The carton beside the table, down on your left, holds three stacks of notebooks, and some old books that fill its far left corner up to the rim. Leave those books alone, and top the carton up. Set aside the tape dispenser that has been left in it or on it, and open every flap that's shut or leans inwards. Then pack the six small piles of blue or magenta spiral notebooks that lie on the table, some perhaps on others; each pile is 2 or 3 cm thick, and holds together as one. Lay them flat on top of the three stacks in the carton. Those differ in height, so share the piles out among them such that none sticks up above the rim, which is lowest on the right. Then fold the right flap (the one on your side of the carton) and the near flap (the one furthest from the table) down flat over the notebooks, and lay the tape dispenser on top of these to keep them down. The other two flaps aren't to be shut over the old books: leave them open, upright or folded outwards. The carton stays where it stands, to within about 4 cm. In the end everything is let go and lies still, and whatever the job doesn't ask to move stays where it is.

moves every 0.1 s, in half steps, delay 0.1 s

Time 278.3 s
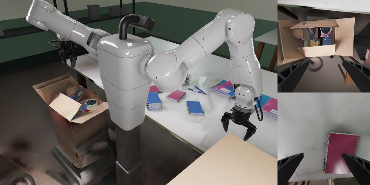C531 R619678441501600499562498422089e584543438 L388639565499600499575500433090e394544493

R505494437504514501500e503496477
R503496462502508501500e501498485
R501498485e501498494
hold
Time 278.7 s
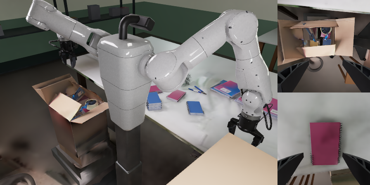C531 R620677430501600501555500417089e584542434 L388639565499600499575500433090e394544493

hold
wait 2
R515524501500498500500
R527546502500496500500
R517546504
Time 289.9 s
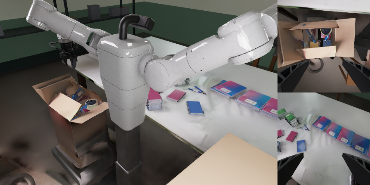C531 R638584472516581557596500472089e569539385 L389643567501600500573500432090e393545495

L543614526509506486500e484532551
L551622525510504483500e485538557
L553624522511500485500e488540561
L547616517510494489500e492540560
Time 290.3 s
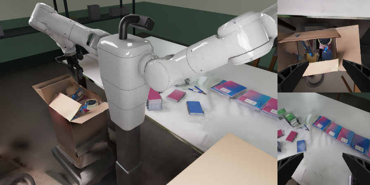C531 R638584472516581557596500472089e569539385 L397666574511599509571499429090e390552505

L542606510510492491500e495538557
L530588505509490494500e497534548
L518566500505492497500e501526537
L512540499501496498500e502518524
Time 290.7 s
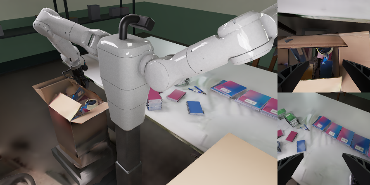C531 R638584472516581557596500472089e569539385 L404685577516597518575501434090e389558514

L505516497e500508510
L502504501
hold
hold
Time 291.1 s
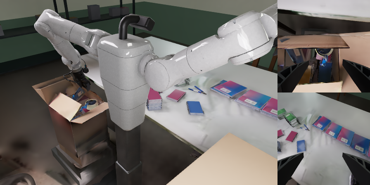C531 R638584472516581557596500472089e569539385 L405688576516597519576500435090e390560517

hold
L503514503
L505524505
L507528504
L507530504
L505526505
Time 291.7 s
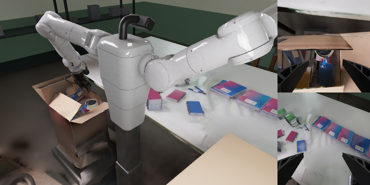C531 R638584472516581557596500472089e569539385 L405692577516597519576500435090e390562519

L508524508
L509526510
L513528511
L511522510
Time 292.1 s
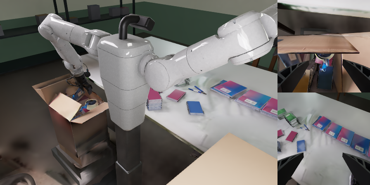C531 R638584472516581557596500472089e569539385 L406698579516597519576500435090e390566524

L514508515
L517498519
L520494522500500502500
L520490524499500502500
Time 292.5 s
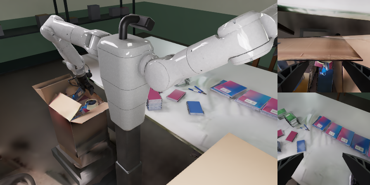C531 R638584472516581557596500472089e569539385 L409700581515597518576500435090e391568527

L524488523
L522486523498500500500
L519486518497500503500
L522488521
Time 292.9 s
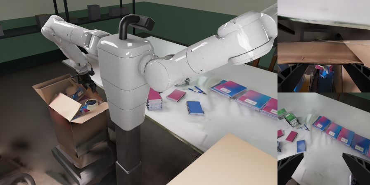C531 R638584472516581557596500472089e569539385 L412697585513598516576501436090e392569528

L522490523498502500500
L522490523496502501500
L523490525497500503500
L520492524
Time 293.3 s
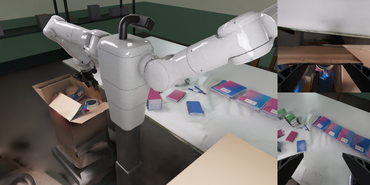C531 R638584472516581557596500472089e569539385 L415696589511598514576500435090e393570531

L520494524499500502500
L520494524495500503500
L525494527495502503500
L522496521
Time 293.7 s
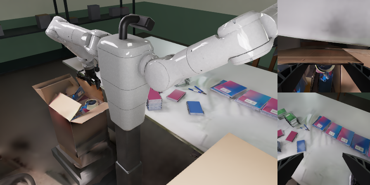C531 R638584472516581557596500472089e569539385 L418694593508599511576500435090e394571534

L507500502497500503500
L488502486495500505500
L483504480493500506500
L482504476493500506500
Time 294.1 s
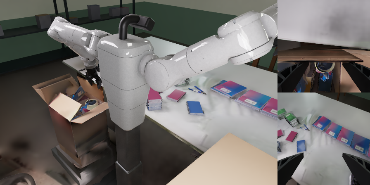C531 R638584472516581557596500472089e569539385 L419695593506600508576500435090e395572536

L482504476493500504500
L479504474493500506500
L477506473493500506500
L483504481495500503500
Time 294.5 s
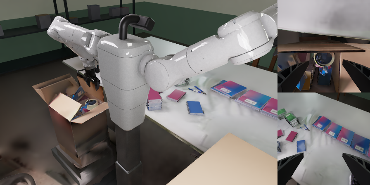C531 R638584472516581557596500472089e569539385 L416695589503600503576500435090e395572536

L483504481495500503500
L481504480495500505500
L477504475494500508500
L479504472493502506500
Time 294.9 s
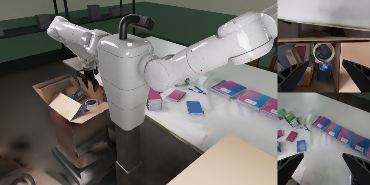C531 R638584472516581557596500472089e569539385 L413696585500600499576500435090e395571535

L479504474493502506500
L477506473491500506500
L479506474493500506500e506490509
L480504478495500505500e506490509
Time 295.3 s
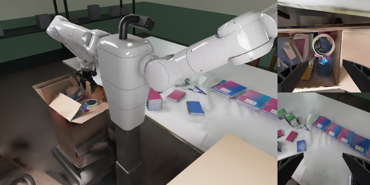C531 R638584472516581557596500472089e569539385 L408697581496600495576500435090e395570535

L482504478493500506500
L484504475493500506500
L484506475493500506500
L481506474491500506500
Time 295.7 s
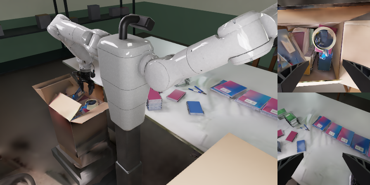C531 R638584472516581557596500472089e569539385 L405698576492599491576500435090e396569536

L481506474491500504500
L482506476493500504500
L479506474493500506500
L482504478495502505500
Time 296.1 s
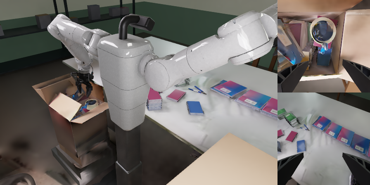C531 R638584472516581557596500472089e569539385 L401699572489598486577499436090e396569537

L483508480495502505500e509494512
L484512477493500506500e512496516
L482514476493500506500
L482514478495500505500
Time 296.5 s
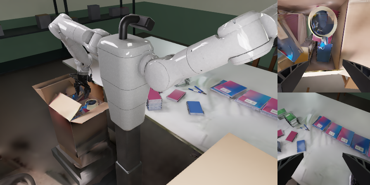C531 R638584472516581557596500472089e569539385 L398701568486597482576499435090e398569539

L480514476495500503500
L485514479495500503500
L486518485
L493526487
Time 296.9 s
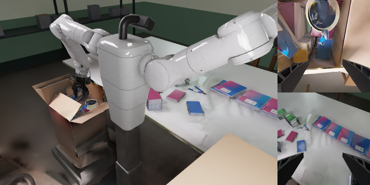C531 R638584472516581557596500472089e569539385 L395704564483596479576499436090e399570541

L491528490
L493528487
L493524489
L488520484
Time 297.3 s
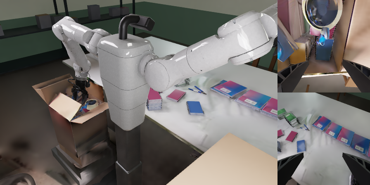C531 R638584472516581557596500472089e569539385 L394709562483596479576499436090e400573543

L483516481
L483512480
L485490479
L482470478501502498500
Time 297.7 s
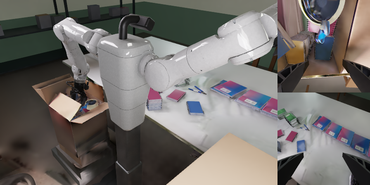C531 R638584472516581557596500472089e569539385 L392711559483596479576499435090e400573543

L473454472505500497500
L469448464507498496500
L465448459507498494500
L463452458505500495500
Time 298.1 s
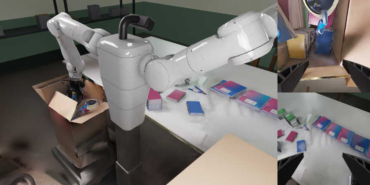C531 R638584472516581557596500472089e569539385 L388705554486597482576499435090e397566537

L466466463
L474478469502498500500
L481486474
L479486472e504480493
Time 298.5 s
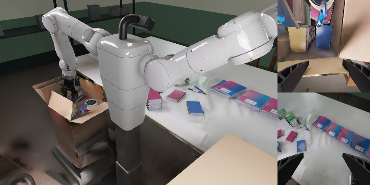C531 R638584472516581557596500472089e569539385 L382697548489598486576499435090e395558530

L485488479
L482490478
L482492478
L479492472497500503500
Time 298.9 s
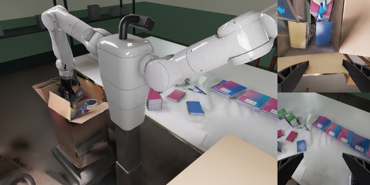C531 R638584472516581557596500472089e569539385 L379696544489598486576499435090e395555528

L479492472
L484494477
L482496476497500503500
L481500474
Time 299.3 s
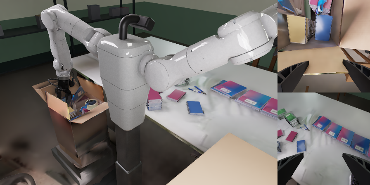C531 R638584472516581557596500472089e569539385 L375695539488598485576500435090e396554527

L479500472497500503500
L477500473
L483500481497500503500
L483502480
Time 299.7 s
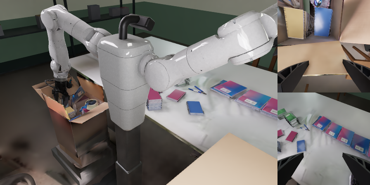C531 R638584472516581557596500472089e569539385 L372695535486598483576499435090e395554527

L483508480497500503500
L479508474
L482510478497502503500
L483508480
